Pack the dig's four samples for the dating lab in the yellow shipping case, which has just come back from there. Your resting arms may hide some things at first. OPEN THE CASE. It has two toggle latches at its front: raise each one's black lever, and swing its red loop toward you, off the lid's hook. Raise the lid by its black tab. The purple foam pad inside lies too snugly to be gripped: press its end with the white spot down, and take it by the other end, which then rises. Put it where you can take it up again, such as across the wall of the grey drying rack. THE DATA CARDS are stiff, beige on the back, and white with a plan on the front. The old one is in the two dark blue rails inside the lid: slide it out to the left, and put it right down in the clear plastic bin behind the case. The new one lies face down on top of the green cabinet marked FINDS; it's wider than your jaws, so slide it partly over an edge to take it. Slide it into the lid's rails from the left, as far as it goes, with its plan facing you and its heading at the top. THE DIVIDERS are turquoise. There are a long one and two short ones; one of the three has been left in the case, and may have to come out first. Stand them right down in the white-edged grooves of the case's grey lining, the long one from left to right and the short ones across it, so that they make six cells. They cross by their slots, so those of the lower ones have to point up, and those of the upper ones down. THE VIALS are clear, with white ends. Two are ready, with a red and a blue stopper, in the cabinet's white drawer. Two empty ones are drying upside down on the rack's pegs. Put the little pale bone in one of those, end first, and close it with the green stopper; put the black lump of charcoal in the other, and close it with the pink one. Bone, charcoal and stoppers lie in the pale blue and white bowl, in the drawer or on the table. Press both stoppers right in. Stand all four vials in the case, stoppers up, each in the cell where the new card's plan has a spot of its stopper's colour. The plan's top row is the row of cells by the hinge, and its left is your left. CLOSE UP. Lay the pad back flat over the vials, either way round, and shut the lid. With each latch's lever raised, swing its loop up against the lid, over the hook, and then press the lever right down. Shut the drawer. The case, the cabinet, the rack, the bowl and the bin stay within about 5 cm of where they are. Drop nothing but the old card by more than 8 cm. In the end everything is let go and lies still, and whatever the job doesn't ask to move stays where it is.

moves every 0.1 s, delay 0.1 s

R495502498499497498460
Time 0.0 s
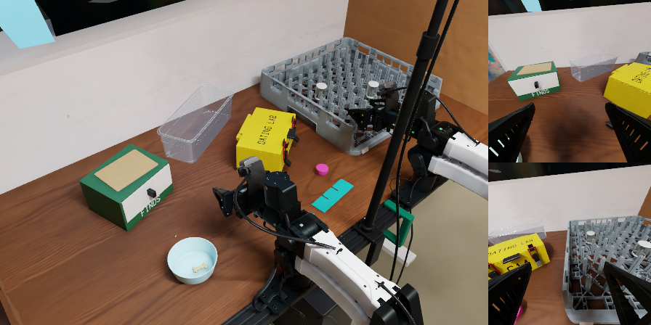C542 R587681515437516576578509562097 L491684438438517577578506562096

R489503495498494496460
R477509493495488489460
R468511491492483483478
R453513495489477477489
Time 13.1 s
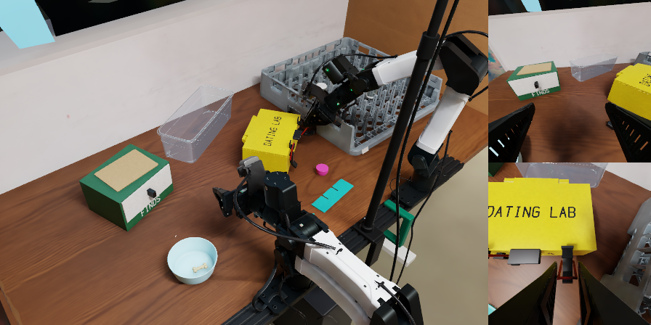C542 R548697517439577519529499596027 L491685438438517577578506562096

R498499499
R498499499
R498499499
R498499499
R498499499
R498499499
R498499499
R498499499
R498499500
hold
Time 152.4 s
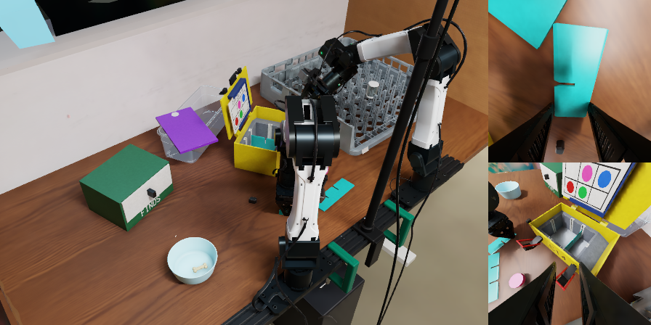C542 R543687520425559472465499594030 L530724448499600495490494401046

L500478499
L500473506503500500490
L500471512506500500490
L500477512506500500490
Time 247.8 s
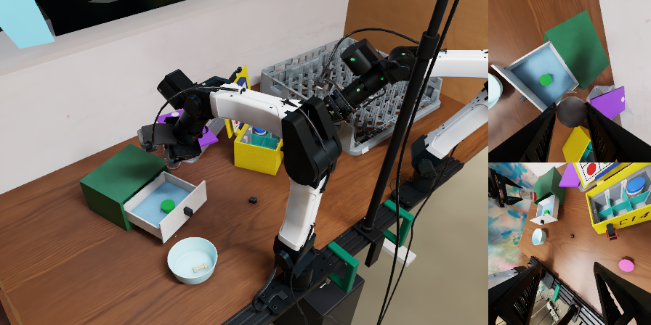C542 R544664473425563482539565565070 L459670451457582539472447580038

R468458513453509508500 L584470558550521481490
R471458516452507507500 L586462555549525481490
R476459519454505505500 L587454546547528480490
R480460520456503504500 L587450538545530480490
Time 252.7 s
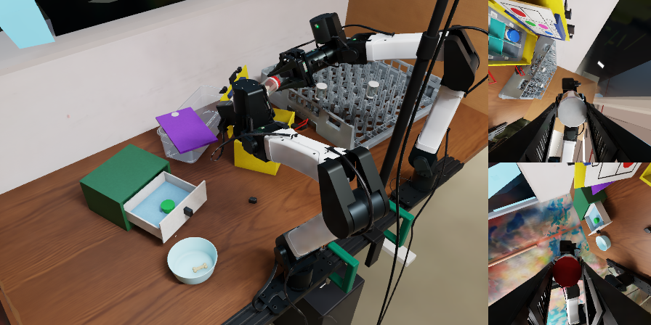C542 R518644488413525456536591481038 L511645478520512597465408518038

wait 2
L499500500500500500522
L499500500500500500522
L499500500500500500520
hold
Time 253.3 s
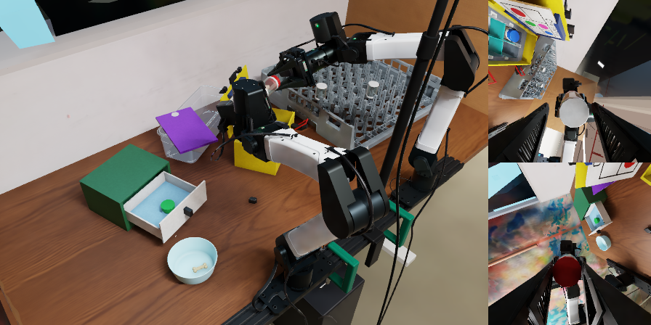C542 R518643488413525456535592481038 L511645478520512597465408518059

R497504499505500500490 L497499490
R494507500509501499490 L495498481
R488521504522501498490 L496496472
R482535509534501496490 L497496468
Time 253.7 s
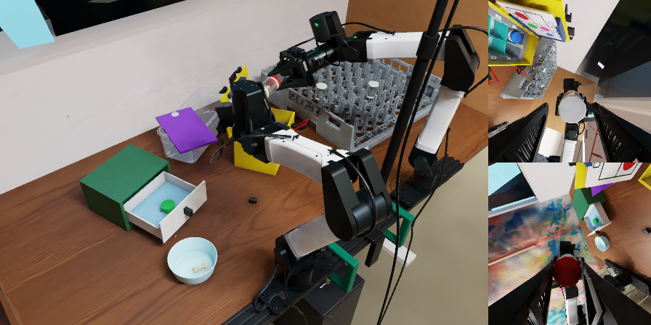C542 R518644488414528458537592487038 L509643474518512598465408518060

R481555515545497493490 L501501478
R484566521553493490490 L503505488499503499500
R489563522558488490490 L504508495498503498500
R493555520561484491490 L501508496
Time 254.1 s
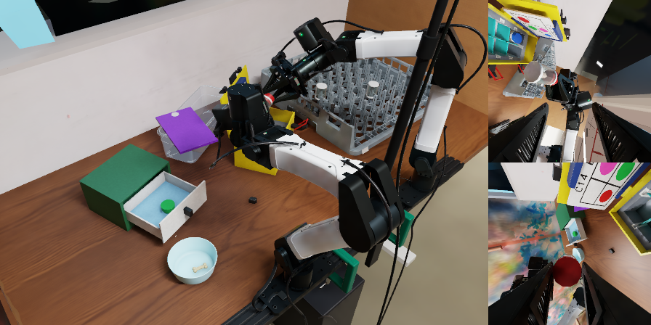C542 R514661490422554469547584527038 L509642469519511597466408518060

R497544518562482490490 L501507497
R500537517561481488490 L500507497
R503535519560481484490 L500505498
R505536523558481481490 L500503498
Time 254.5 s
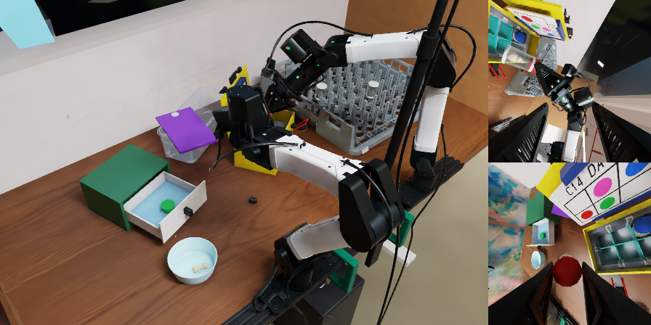C542 R514672491433574490543549576038 L509643469520512597465408519060

R506542524548485481490
R506546524539489483490
R506545519526495487490
R508545513516498490490
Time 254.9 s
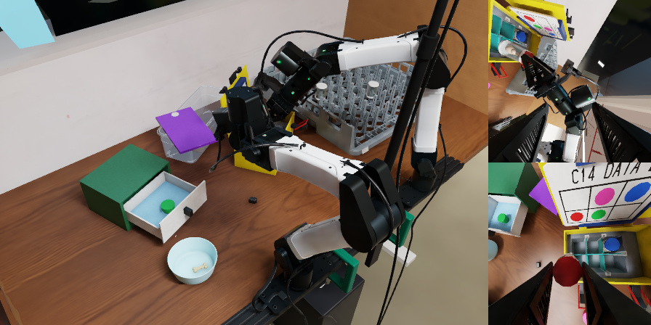C542 R514680496442581513534510594038 L509643468520512597465408519060

R509538507508500492490
R509529504505501493490
R507522502503501494490
R507520502503501495490
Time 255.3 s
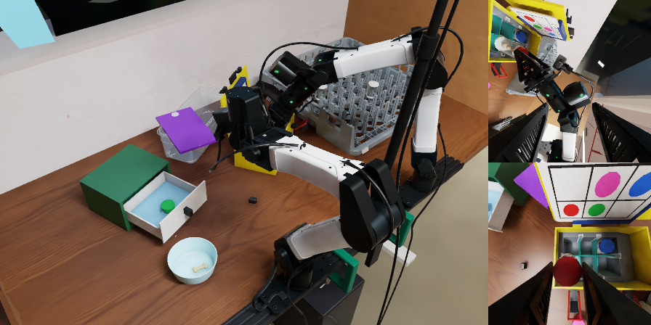C542 R514685497444582516533504594038 L509643468520512597465408519060

R507520501502501495490
R507520501502501495490
R506516501502501495490
R503510500501501497490
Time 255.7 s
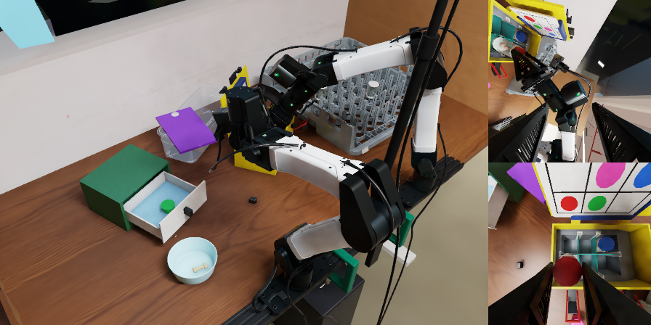C542 R516689498447583518534501594038 L509643468520512597465408519060

R501504500
hold
hold
hold
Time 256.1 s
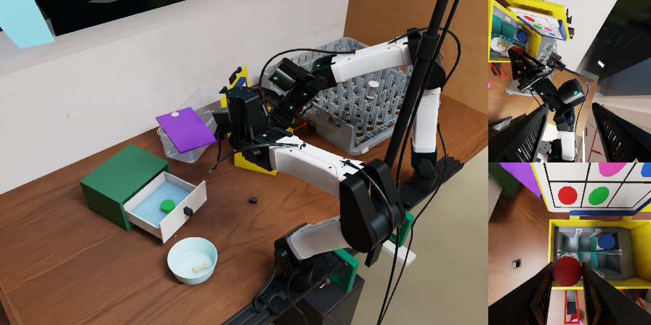C542 R516690498448584519534500594038 L509643468520512597465408519060

hold
R502503500
R504505501
R506506502
R506503503
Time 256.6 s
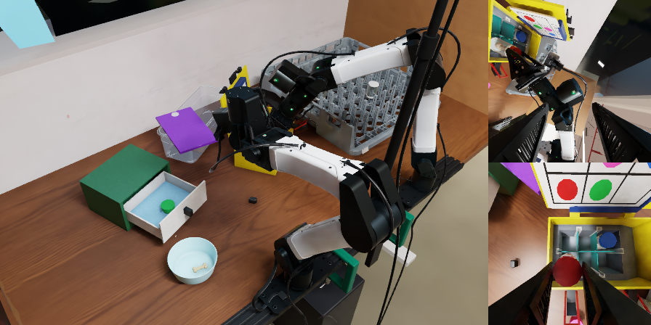C542 R517692498449584518534500594038 L509643468520512597465408519060

R504499503
R502495502
R501493502
R501493502
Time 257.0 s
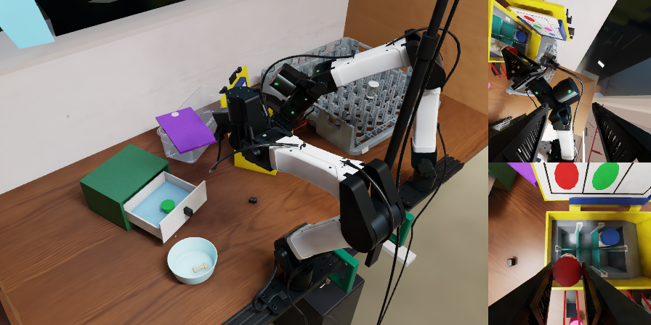C542 R518694497450584518534500594038 L509643468520512597465408519060

R501492502
R501492502
R501493502
R501493502
R500493501
R500493500
R500496499
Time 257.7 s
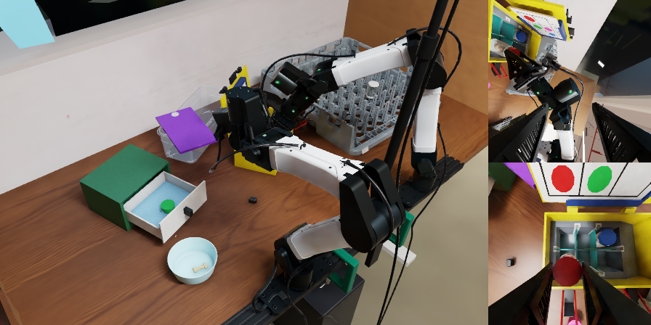C542 R518693498449584519534500594038 L509643468520512597465408519060

hold
hold
hold
hold
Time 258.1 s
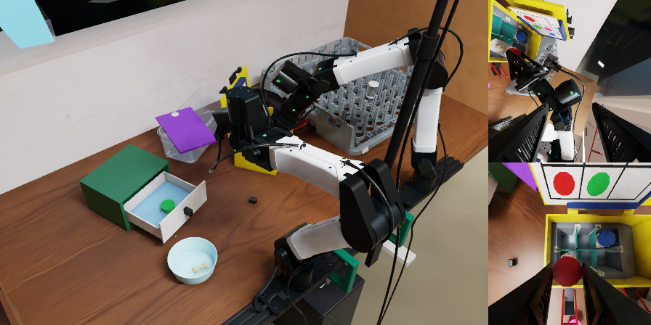C542 R518692498448584519534500594038 L509643468520512597464409519060

R498503500
R497505500
R496506500
R497509500
R497512499500500498490
R498515498499500496490
R499518498499499496490
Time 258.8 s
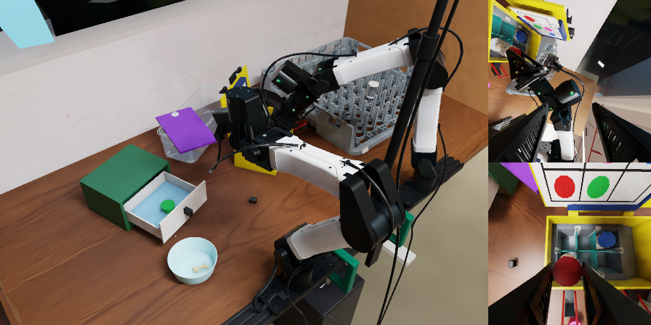C542 R517692498447583519534500594038 L509643468520512597464409519060

R498520497499499495490
R498522497499499495490
R498523497499499495490
R498523497499500495490
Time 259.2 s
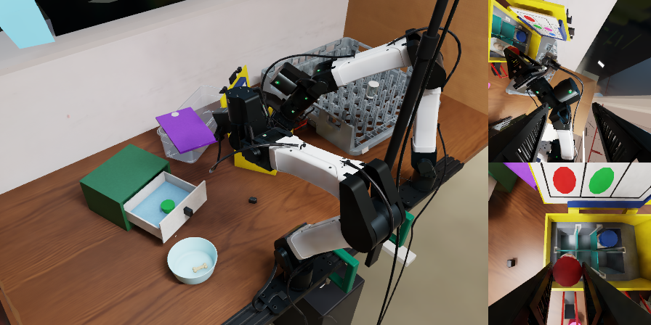C542 R518694498449584518534500594038 L509643468520512597464409519060

R498522497499500496490
R497523498500500496490
R498523498500500496490
R499524498500500496490
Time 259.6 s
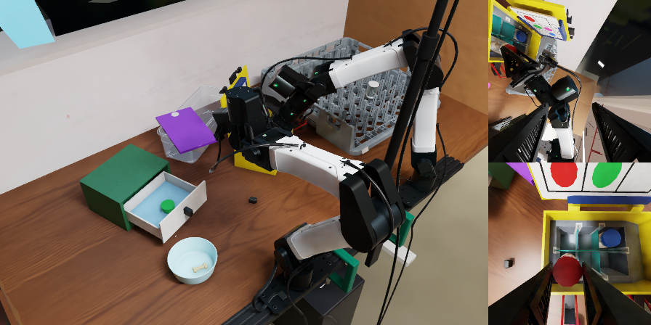C542 R517696498449584518534500594038 L509643468520512597464409519060

R499524499500500496490
R499524499500500496490
R499524499500500496490
R500522498500500496490
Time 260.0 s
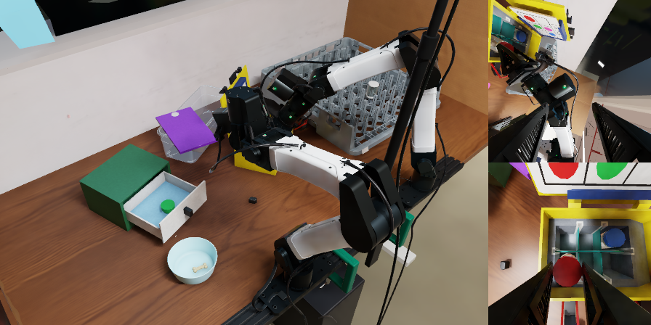C542 R517699498450585518534500594038 L509643468520512597464409519060

R500519498500500496490
R499516498500500496490
R499515498500500497490
R499515499500500497490
R499515498500500497490
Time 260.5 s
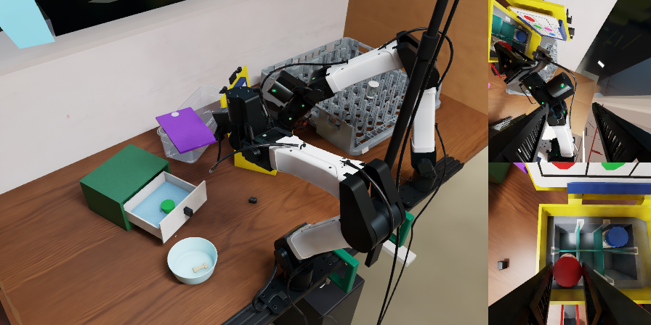C542 R517700498450585518534500594038 L509643468520512597464409519060

R500513499500500497490
R500507500
R500502500
hold
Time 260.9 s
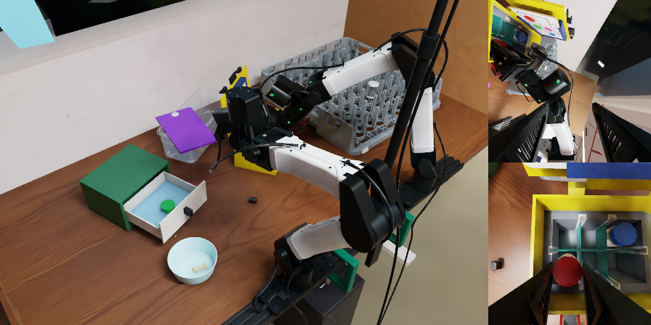C542 R517704498452586517534500594038 L509643468520512597464409519060

hold
hold
hold
hold
hold
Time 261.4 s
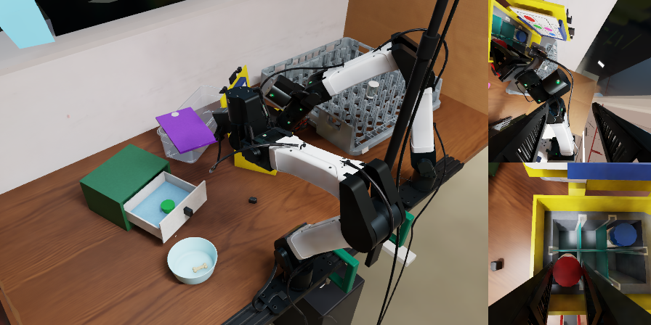C542 R517704498452586518534499594038 L509643468520512597464409519060

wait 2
R499500500500500500514
R499500500500500500511
R499500500500500500509
hold
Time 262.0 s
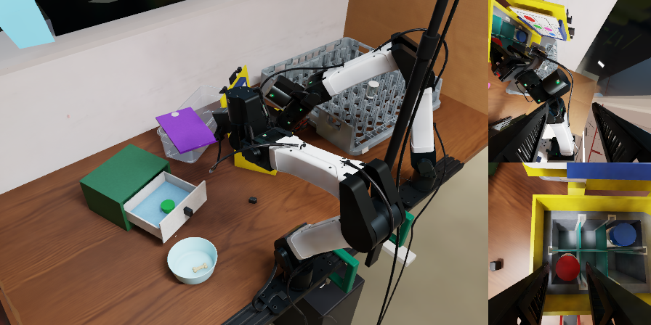C542 R517704498453586518534499594048 L509643468520512597464409519060

R500492500
R500483500
R503465498
R504446498
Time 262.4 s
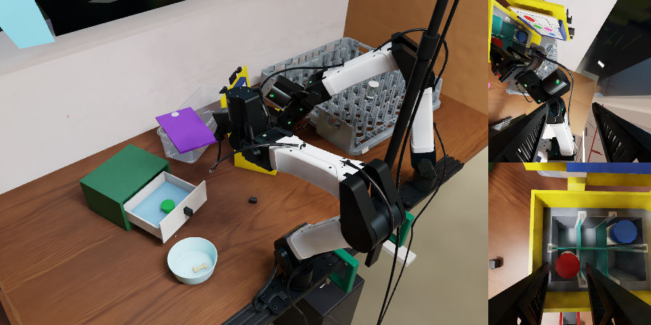C542 R519703498456588517534499594048 L509643468520512597464409519060

R510447524501512505514
R513452552503524509514
R526467574505533507508
R540479585505538503500
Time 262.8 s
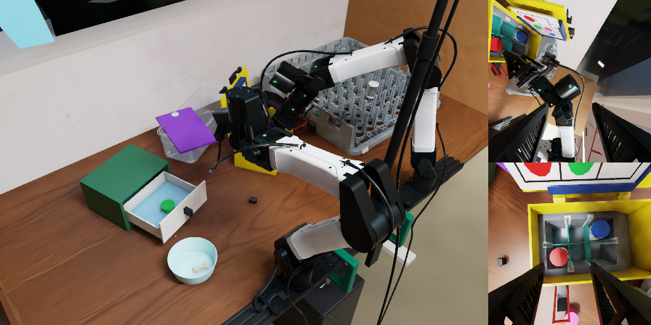C542 R524694508459588525548498588061 L509643468520512597464409519060

R548481582506539502500
R552482579506539502500
R556483576507540504500
R560485575507540505500
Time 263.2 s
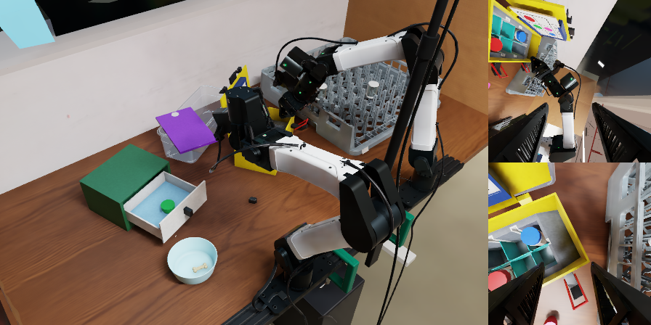C542 R540694534474587543579493561062 L509643468520512597464409519060

R563487573508542508500
R565490571509543510500
R563494562510540509500
R560497555510537507500
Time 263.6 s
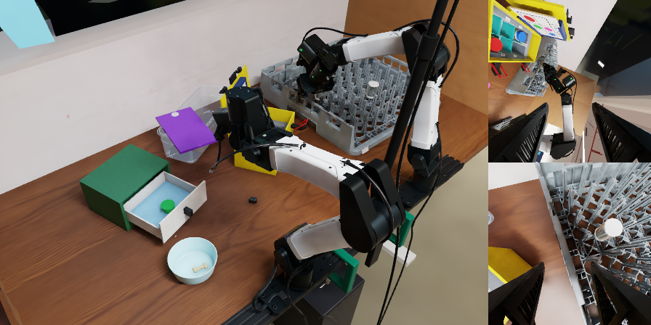C542 R558692558488580559597498523062 L509643468520512597464409519060

R541506538506524504500
R524515526503514501500
R512516512500507500500
R509510505499504499500
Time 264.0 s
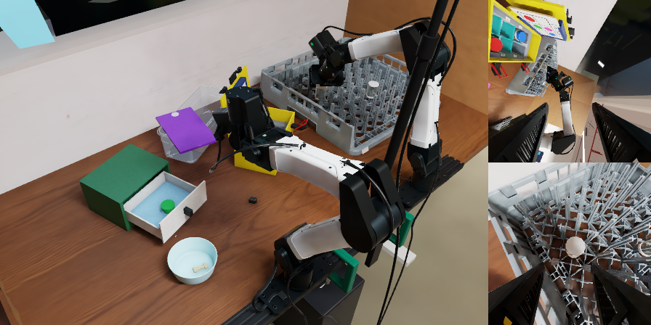C542 R567694569497576565600501504062 L509643468520512597464409519060

R509503503499503500500
R508500503500503500500
R507500503500503500500
R507500502
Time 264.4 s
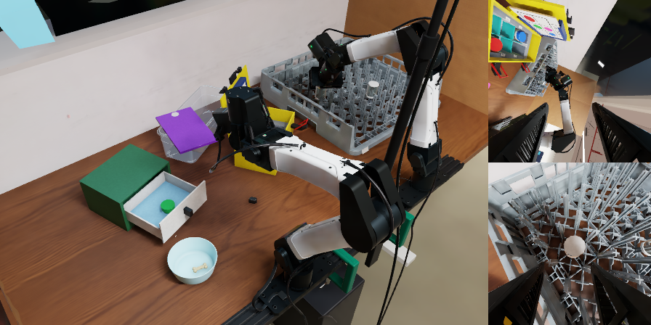C542 R567695569497576564600500504062 L509643468520512597464409519060

R506500502
R505500501
R502500500
hold
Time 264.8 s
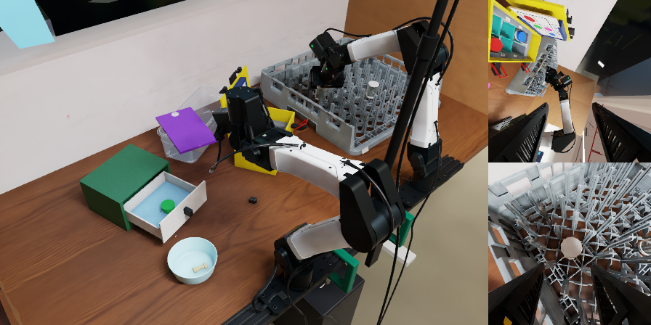C542 R568695570498576565600501502062 L509643468520512597464409519060

hold
hold
R501504504500500500494
R503508510500500500494
R503512516
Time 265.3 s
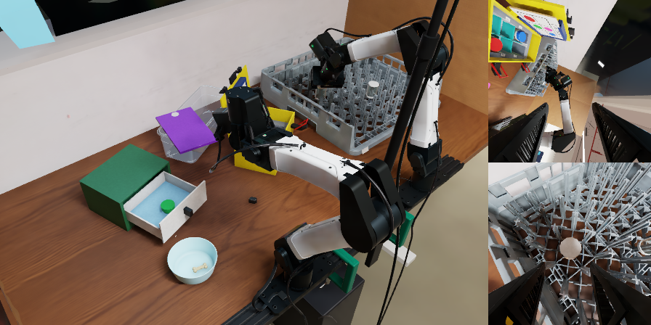C542 R569695571499576565600501500057 L509643468520512597464409519060

R502515519
R499513519
R496507519500497500500
R493500515501496501500
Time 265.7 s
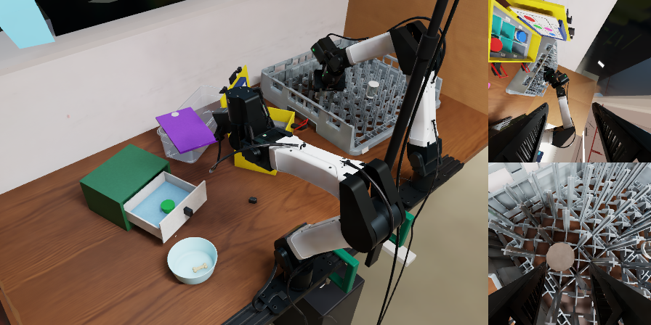C542 R573702575503578563600498497057 L509643468520512597464409519060

R490493512502496502500
R489490509502496503500
R488490509502496503500
R489491508502496503500
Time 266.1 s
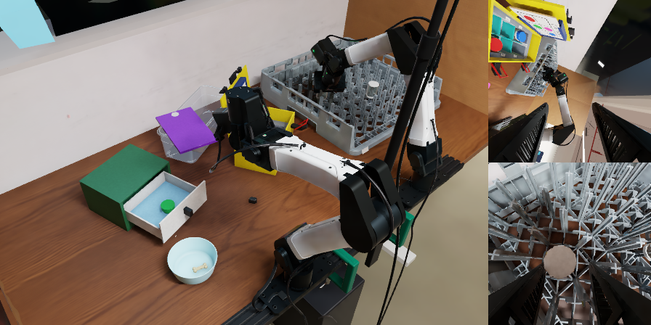C542 R573703576504578563600498497057 L509643468520512597464409519060

R489492508502496503500
R491493506502497503500
R494496504501498502500
R497499501
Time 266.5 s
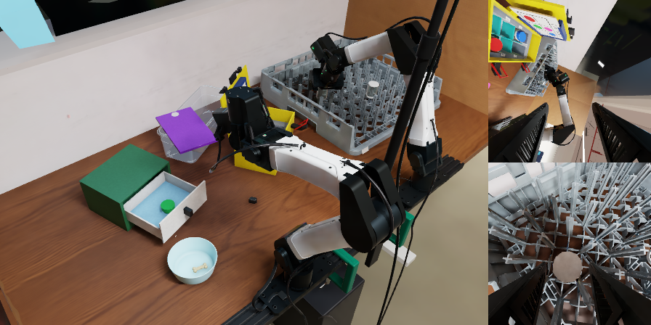C542 R571701578500576564600500500057 L509643468520512597464409519060

hold
hold
R500500501500500500460
R501500500500500500460
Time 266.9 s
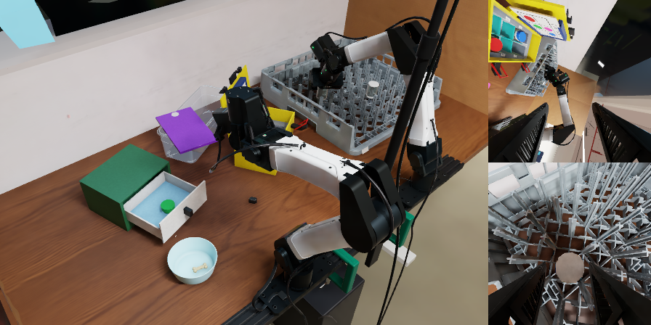C542 R570701578499577564600500501039 L509643468520512597464409519060

R501500500500500500463
R501500500500500500462
R501500500500500500462
hold
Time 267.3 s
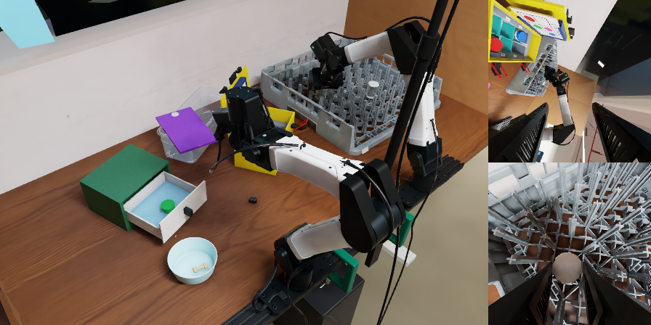C542 R570701578499577564600501501039 L509643468520512597464409519060

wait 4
R500492499 L497499501502500504506
R500484499 L495499502503501508506
R500469499 L495500502503501508500
R499455501 L497503502501502505500
R498443503503500502490 L492502504505504515500
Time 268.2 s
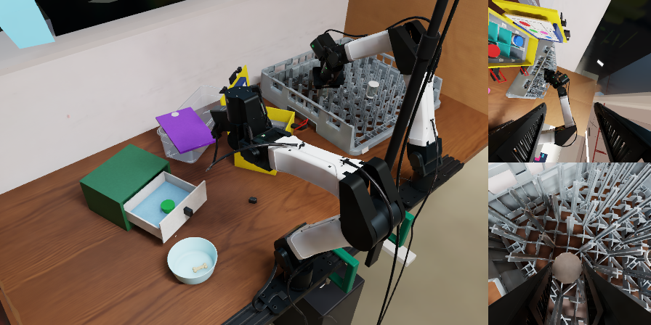C542 R571698577501579561600498501039 L508643468519511598469406516065

R498435503505500503490 L484501506509506526500
R484436490504499512490 L488503505507506522500
R470440477503497520490 L497505502503506514500
R454447456498497531490 L504501500502505507500
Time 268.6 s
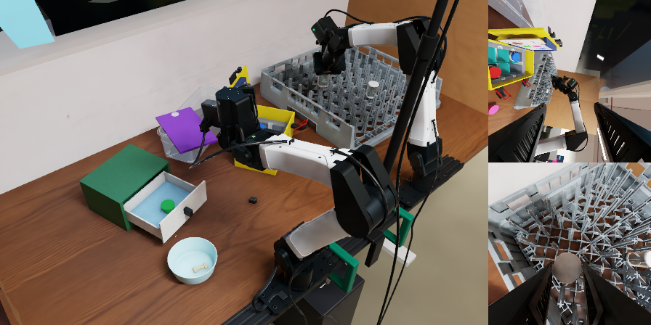C542 R569684576496578562600503502039 L503643470520508598488401511065

R440452441493496539490 L504499500502504505500
R439458428485497543490 L502500500501503503500
R443468421479498544490 L502501500
R446473418472498543490 L493501502505503513500
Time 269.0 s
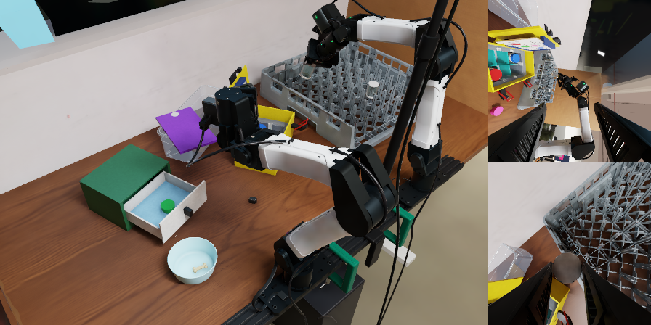C542 R551669559463574556591541506039 L504643470522508597492401510065

R447474416467497542490 L484501503509504525500
R447471415464494540490 L487504502506503520500
R448470414462491538490 L495504501503503512500
R449469413460487534490 L502498500502503507500
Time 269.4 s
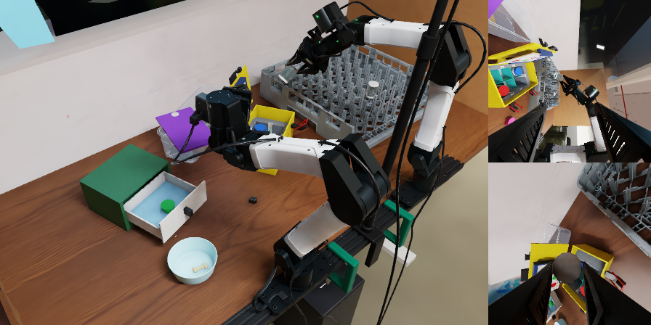C542 R533660536430564533566575494039 L500643471523505597510401503065

R451469412458483531490 L501498500501502503500
R456470410458480526490
R462471407459477521490
R471478413463479515490 L497498500502500504500
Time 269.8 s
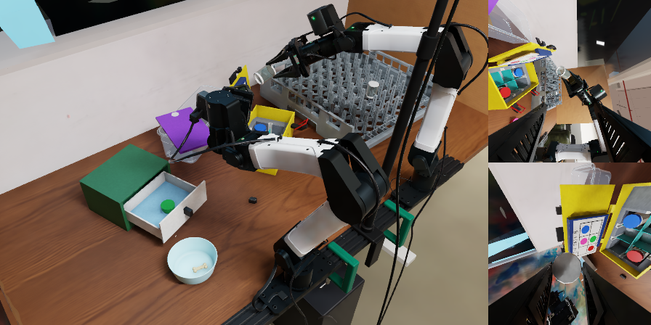C542 R515649513409542499541588476039 L500644471525505597513401502065

R479484421466481509490 L494498500503501509500
R488496441473487503490 L495499500503501508500
R493501457479491500490 L498498501502501505500
R498506475486495497490 L502496507502501503500
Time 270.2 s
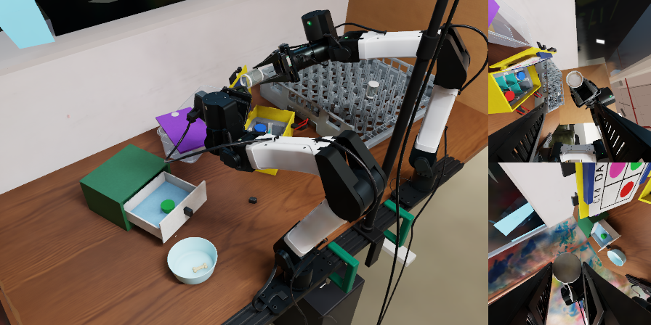C542 R508643494407527476535585461039 L498644471525505597519402500065

R501508484490497496490 L504496514
R502509489494497497490 L506497524
R502509490495497497490 L507495530
R502509490496497497490 L504492530502497501500
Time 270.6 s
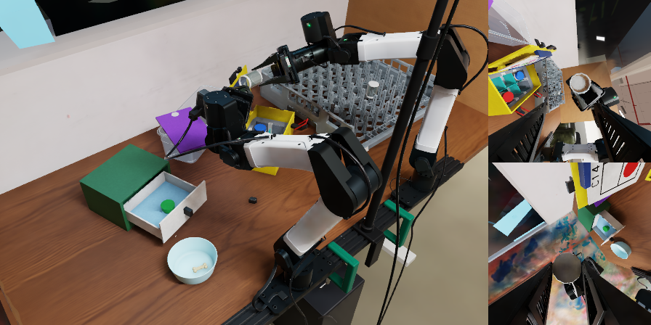C542 R508642493407527474536583457039 L501646476528505596519402500065

R502509491496498497490 L502491527502496501500
R501508492497498498490 L499490519502496501500
R501505495 L497490512502496500500
R501501497 L497489507502496500500
